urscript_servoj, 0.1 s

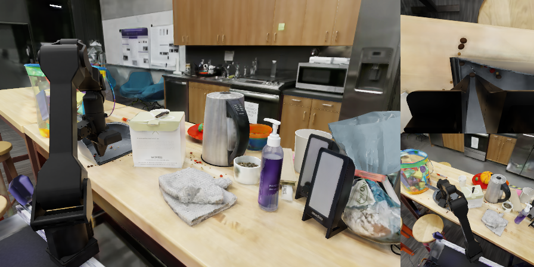R joints 48 126 96 -58 -1 -127, 282 319 30, 2 3 -100, 8 100 4, 6. Camera -163 -399 362, 78 54 -33, 57 -82 -1
servoj([0.8433, 2.1922, 1.6684, -1.0080, -0.0127, -2.2207])
rq_move(237)

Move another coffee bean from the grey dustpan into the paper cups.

servoj([0.8340, 2.1982, 1.6391, -0.9654, -0.0267, -2.2237])
rq_move(255)
